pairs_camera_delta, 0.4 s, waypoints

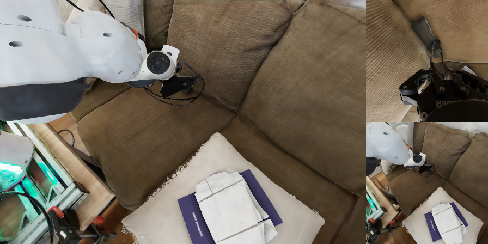R -65 -235 878, 3 -16 99, -91 40 9, 28. Camera 741, -11 -49 -86

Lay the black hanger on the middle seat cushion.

position x=+13 y=+3 z=+79 rotation rx=+0.3 ry=-1.2 rz=+0.6 grip=-1
